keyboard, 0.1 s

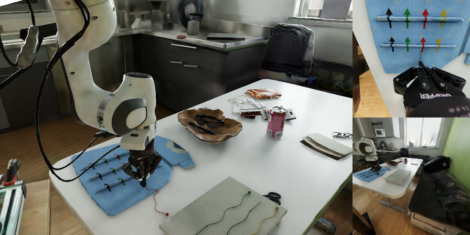R -103 546 665, -2 100 1, 81 2 58, 1. Camera 572, 0 44 90, 100 0 0

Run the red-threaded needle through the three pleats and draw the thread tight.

> r1 x1
